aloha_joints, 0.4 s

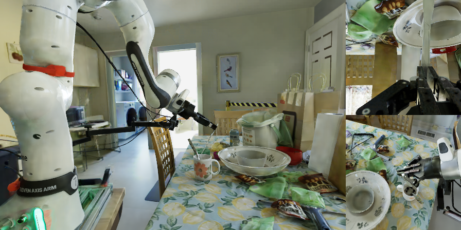R joints 16 9 27 -134 -100 137 134, 516 330 238, 82 -9 -56, 14 99 4, 11. Camera 290 -489 380, 6 99 -10, 100 -6 -4
[0.277, 0.153, 0.470, -2.332, -1.749, 2.388, 2.346, 0.12]

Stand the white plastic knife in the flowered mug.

[0.291, 0.146, 0.477, -2.352, -1.781, 2.339, 2.357, 0.00]
